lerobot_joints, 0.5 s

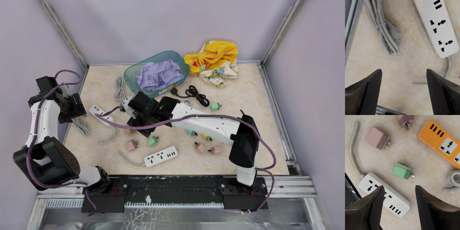R joints 64 110 101 -47 0 -1, 211 115 177, 25 51 -82, 90 -44 0, 46. L joints 26 82 69 -49 1 0, 285 443 151, 41 19 -89, 43 -90 0, 63. Camera -112 -22 857, 49 3 -87, 0 -100 -3
{"right_j1.pos": 63.8, "right_j2.pos": 109.6, "right_j3.pos": 101.4, "right_j4.pos": -46.8, "right_j5.pos": 0.3, "right_j6.pos": -0.5, "right_grip.pos": 54, "left_j1.pos": 26.1, "left_j2.pos": 82.2, "left_j3.pos": 68.6, "left_j4.pos": -49.2, "left_j5.pos": 0.5, "left_j6.pos": 0.1, "left_grip.pos": 73}

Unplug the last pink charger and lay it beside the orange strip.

{"right_j1.pos": 64.2, "right_j2.pos": 111.7, "right_j3.pos": 100.2, "right_j4.pos": -48.6, "right_j5.pos": 0.8, "right_j6.pos": 0.0, "right_grip.pos": 54, "left_j1.pos": 26.0, "left_j2.pos": 82.7, "left_j3.pos": 69.0, "left_j4.pos": -49.2, "left_j5.pos": 0.3, "left_j6.pos": -0.1, "left_grip.pos": 73}
